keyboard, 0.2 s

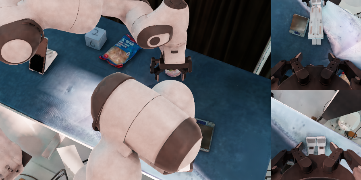R 138 1180 441, -1 100 -1, -100 -1 -3, 85. L 131 1008 703, 4 99 -12, -100 3 -2, 81. Camera 1193, 0 84 54, 100 0 0

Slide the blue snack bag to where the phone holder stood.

R> d3 r26 s2 x1 L> a13 f6 w49 i3 e6 l1 x28
